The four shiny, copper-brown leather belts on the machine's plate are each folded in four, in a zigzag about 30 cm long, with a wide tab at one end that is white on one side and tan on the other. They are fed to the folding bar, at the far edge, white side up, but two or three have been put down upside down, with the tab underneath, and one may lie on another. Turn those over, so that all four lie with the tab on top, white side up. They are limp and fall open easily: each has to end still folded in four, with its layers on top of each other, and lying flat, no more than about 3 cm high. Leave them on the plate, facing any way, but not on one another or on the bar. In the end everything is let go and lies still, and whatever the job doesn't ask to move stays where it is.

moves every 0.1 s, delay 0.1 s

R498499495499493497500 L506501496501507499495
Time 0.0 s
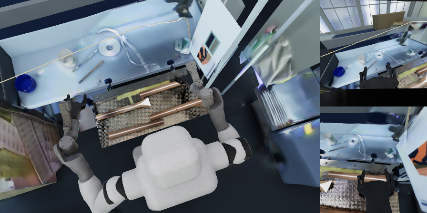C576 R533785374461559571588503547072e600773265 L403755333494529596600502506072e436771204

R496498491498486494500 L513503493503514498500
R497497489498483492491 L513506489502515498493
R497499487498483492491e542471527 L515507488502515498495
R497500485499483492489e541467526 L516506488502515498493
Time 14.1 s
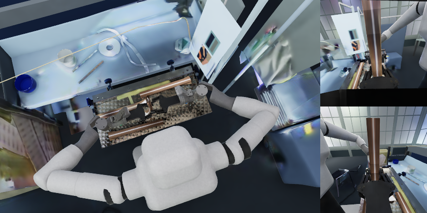C576 R490756316405495469469500595040e623737304 L498765318595500532532500405032e396726237

hold
hold
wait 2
R513503505
R526507509
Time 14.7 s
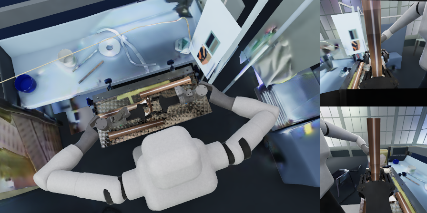C576 R491755316405495468468500595050e624737304 L498765318595500532532500405032e396726237

R532510512 L499501499498500507490
R532510512500501498500 L497503499495500515490
R531509512 L493500498495501518490
R530509511500500498500 L491500498496501518490
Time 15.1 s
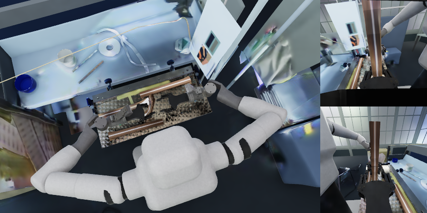C576 R503758320405496469469500595050e628732301 L497768317594516531532498405032e395723235

R529509510 L488502498496501517490
R528508511 L485504497496501517490
R526508510500501498500 L482507498496500518490
R525507509 L481507498495500518490
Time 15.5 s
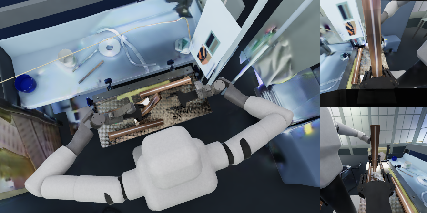C576 R515761324405497468468500595050e631728299 L491771317586542529532499405032e394717232

R523506508 L481509498495501518490
R521507508 L480510499496501517490
R519506507501501499500 L480512499495501517490
R518505507 L480513499495501518490
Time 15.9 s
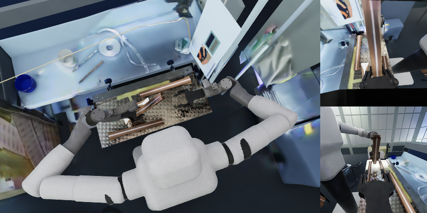C576 R524763327405498469469500595050e633726297 L482776316572565524532499405032e393713233

R516504506 L482515499495501518490
R514505505 L482516497494501517490
R512504504 L485518497494501517490
R511503504500500499500 L485519498495501518490
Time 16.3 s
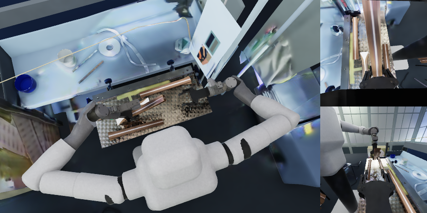C576 R530764329405499469469499595050e634724296 L473783315553583518532500405032e394711240

R509503503 L489520497494501518490
R507502503 L491521497494500518490
R506501502 L495522498494501518490
R505502501 L498523498494501518490
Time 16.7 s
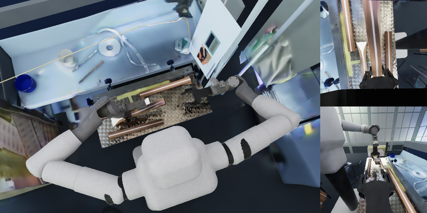C576 R533765330405500469469500595050e634724296 L468791314529595510532500405032e397710252

R503502501 L500522499495501517490
R502501501 L500520499495501515490e522494538
L500516500496501511490e518492530
L498512501498501507490
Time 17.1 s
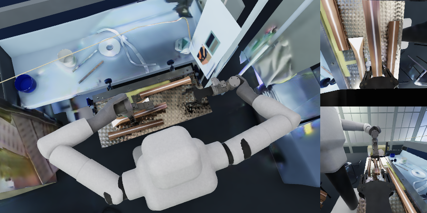C576 R534766331405500469469500595050e634724296 L468800313507600502532500405032e404709267

L498511500499500504490
L499510499
L500509499499500502490e506492508
L500508499e508489510
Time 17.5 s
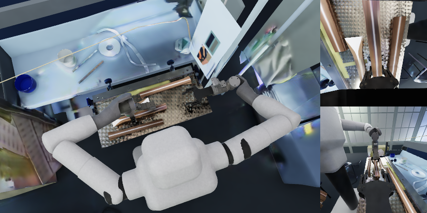C576 R534766331405500469469500595050e634724296 L468804313502600500532500405032e407709271

L497506501500501503490
L498506500
L499506500
L499504499e503493503
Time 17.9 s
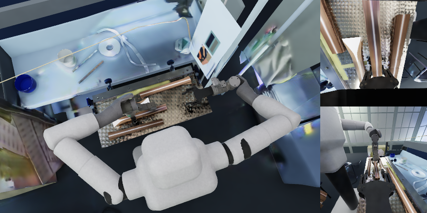C576 R534766331405500469469500595050e634724296 L468806314500600500532500405032e409707274

L499502500e503491503
hold
hold
hold
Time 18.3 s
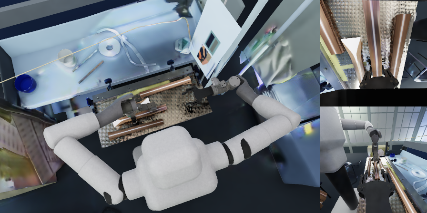C576 R534766331405500469469500595050e634724296 L468806314500600500531500405032e410705275

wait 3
L499500500
L499499500
L499499500500500500515
L500499499500500500515e502492501
L500499499500500500513e502492501
L501499498
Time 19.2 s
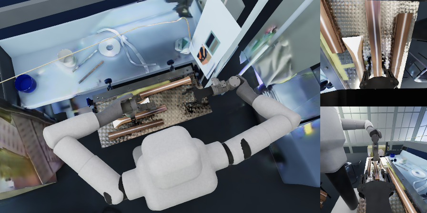C576 R534766331405500469469500595050e634724296 L467806314500600501532501405044e410704275

L502500498
L502500498
L502500499
L502493499
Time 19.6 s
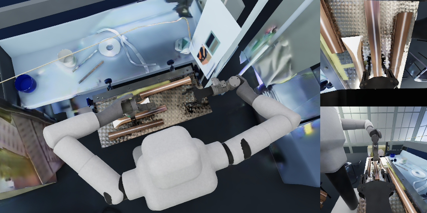C576 R534766331405500469469500595050e634724296 L467806314499600500531501405045e411703275

L500485500
L500475502
L500469503e504465496
L504468494503501493500e493465480
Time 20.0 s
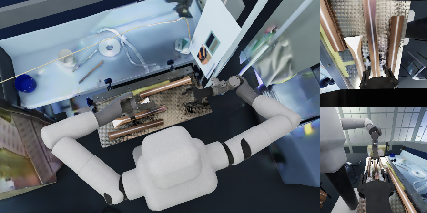C576 R534766331405500469469500595050e634724296 L468800312500600499532499405046e410699273

L505470487506502487500
L507485478505500485500
L507498480504501488500
L506504482503501491500e487501475
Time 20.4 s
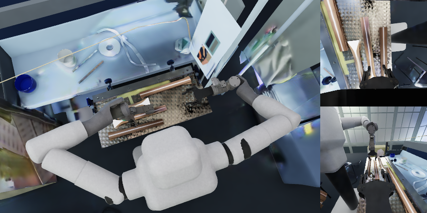C576 R534766331405500469469500595050e634724296 L471791307517598505529500404046e403692261

L504503489502500494500e494498485
L502503492501500495500
L502504494502500495500
L502505493502500495500
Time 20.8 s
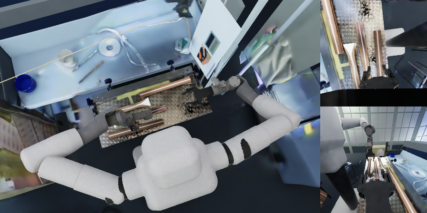C576 R534766331405500469469500595050e634724296 L473793302527596508528500404046e400693254

L502505494501500496500
L501505495501500496500
L501504495502500496500e494512487
L502505494501500496500e494513487
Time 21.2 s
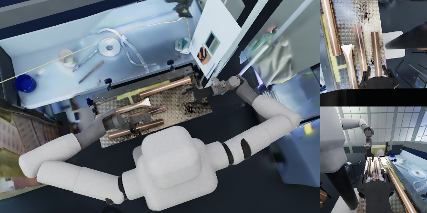C576 R534766331405500469469500595050e634724296 L474795300533594510528500404046e398696250

L503503496500500497500
hold
hold
hold
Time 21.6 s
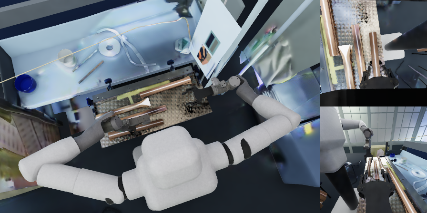C576 R534766331405500469469500595050e634724296 L475796298536593510528500404046e397698248

hold
L498502500499499507500
L496506499496499514500
L498508498495501516500
L497509501496500517500
L498511501496500517500
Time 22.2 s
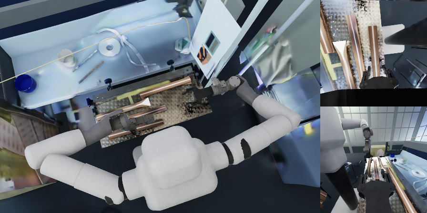C576 R534766331405500469469500595050e634724296 L473799297517598505529500404046e401697259

L500512501495500516500e531496546
L502511501497500509500e524490531
L498509503500501503500
L497509501
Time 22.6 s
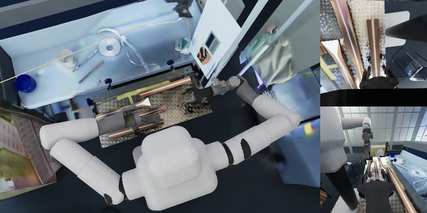C576 R534766331405500469469500595050e634724296 L473803297501600500529500404046e411696273

L498508500e509488507
L499508500e512485509
L496507502
L497506501
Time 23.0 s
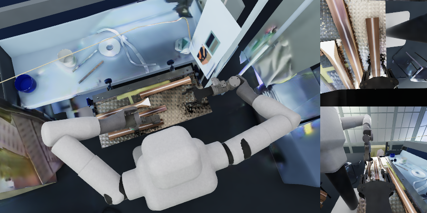C576 R534766331405500469469500595050e634724296 L473806297501600500529499404046e413693275

L498504500
L499503500e505496504
L499503500e505496504
L499503500
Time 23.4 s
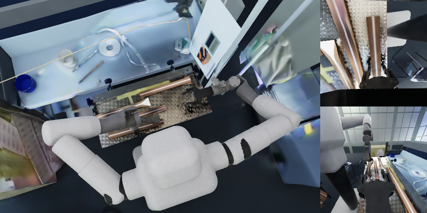C576 R534766331405500469469500595050e634724296 L473806297500600500529500404046e414693276

L499503500
L499503500
L499503500
L499503500
L499503500
L499503500
L499503500
L499503500
L499503500
L499502500
L499501500
L499501500500500501460
L499501500500500501460
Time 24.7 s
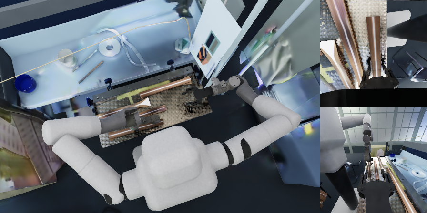C576 R534766331405500469469500595050e634724296 L473806297500600500529500404039e414692276

L499501500500500500467
L499501500500500500468
L498501500500499500468
L499501500500499500468
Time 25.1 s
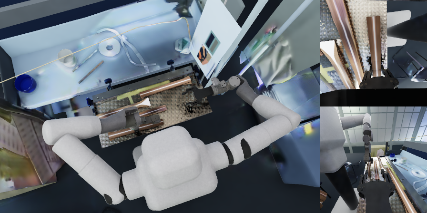C576 R534766331405500469469500595050e634724296 L473806297500600500529500404032e414691276

L499488500501500498490e497487492
L499476500502500496490e493478482
L500468503504500490490
L502468503506500484490
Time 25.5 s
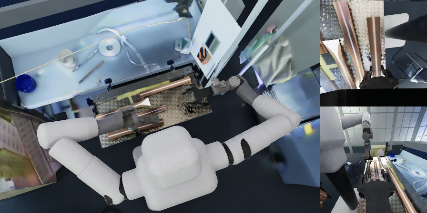C576 R534766331405500469469500595050e634724296 L473801297506600501529499404032e412687271

R486500495 L504468503506499483490
R472500491 L506469504506498483490
R465499486 L508470507507499482490e473520448
R466498487 L509471508506499482490e477528451
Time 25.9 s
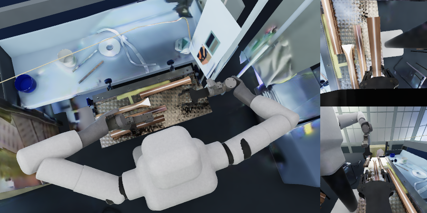C576 R527766329405500470470500595050e633726297 L475788298530595510529500404032e401685251

R467498488 L513471510506498481490
R468498489 L513472513506499482490
R471497490 L512473514506499482490
R473497490 L511474517507499482490e495519479
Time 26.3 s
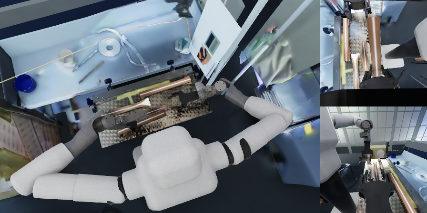C576 R514766325405500470470500595050e631730299 L481777302555582517530500405032e395694236

R475498491 L511477516506499482490e496518485
R477498491 L511478516505499482490
R481498493 L511480516505499482490
R483499493 L511482516506499483490
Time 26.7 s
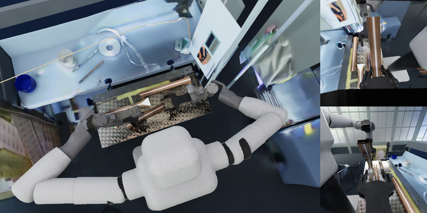C576 R505766322405500469469500595050e628733301 L487767308574563523530500405032e394700230

R486499495 L511484514505499483490
R489498495 L509487512505499484490
R493499497 L505493509503499490490
R494499497 L504494507502499491490
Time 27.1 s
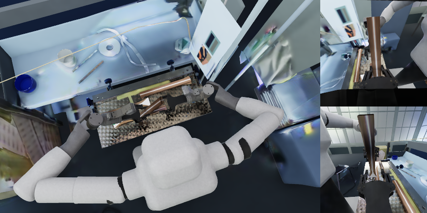C576 R500766320405500469469500595050e626736302 L491761313586543528531501405032e393703231

R495499498 L506492508503500489490
R496499498 L505494507503500490490
R497499499 L503497504502500493490
R497499499 L503496504502499492490
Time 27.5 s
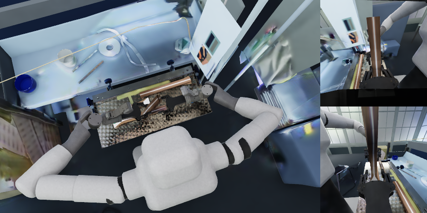C576 R499766319405500469469500595050e625736302 L493758316591529530531500405032e393704234

R497499499 L504494505503499489490
R497500498 L504495505504500488490
R498500498 L503497504504500486490
R498499499 L503498503505500483490
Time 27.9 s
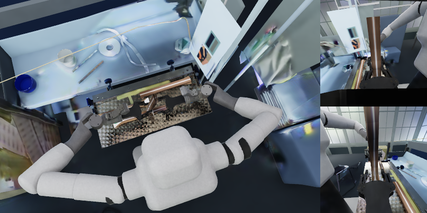C576 R498766319405500469469500595050e625737302 L495756317594512531531501405032e394707237

L501501501502500490490
L500503501
L500499502
L500498501
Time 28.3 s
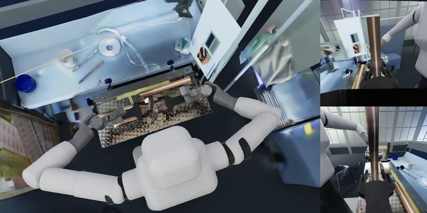C576 R498766319405500469469500595050e625737303 L495756317595501531531500405032e394711241

L500498501
L500498501
L500498501
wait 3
R489501497
R477501495
R475499492
R478498493
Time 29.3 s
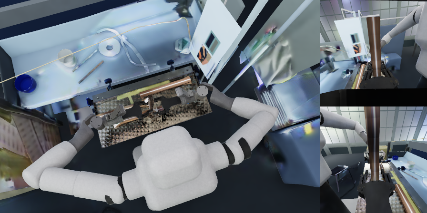C576 R492766318405500469469500595050e622739304 L495756318595500531531500405032e394711241

R487499495
R494499497
R499500500500500499460
R500500500500500500460
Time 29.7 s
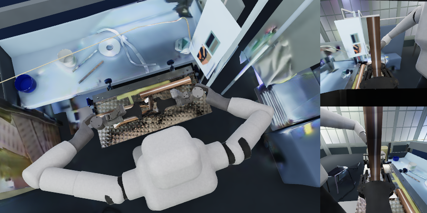C576 R487766316405500469469500595044e619742305 L495756318595500531531500405032e394711241

R500500501500500500462
R501500500500500500469
R501500500500500500469
R501500500500500500469
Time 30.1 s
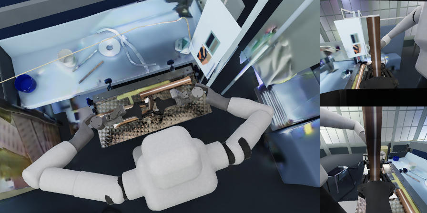C576 R487766316405500469469500595032e619742305 L495756317595500531531500405032e394711241

L500500501500499500518
L500500501500499500518
L500501500500500500516
hold
hold
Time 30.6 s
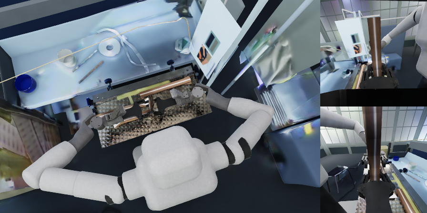C576 R487766316405500469469500595032e619742305 L495755318595500532532500405049e394711240

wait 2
L487504495
L474506491
R501501501502500492490 L466508492
R502503501505500485490 L467508492
